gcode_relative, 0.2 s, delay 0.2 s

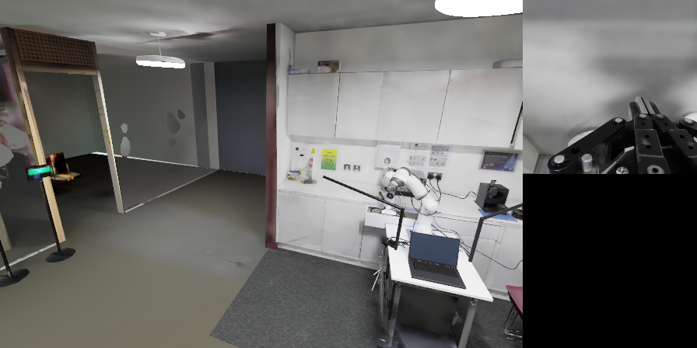R 343 282 -142, 50 -3 -87, 2 100 -2, 0. Camera -2589 581 1160, 88 36 -30, 37 -93 0

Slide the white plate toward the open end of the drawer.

G91 G1 X12.0 Y0.1 Z-1.5 A0.0 B-7.0 C0.3 S0.4
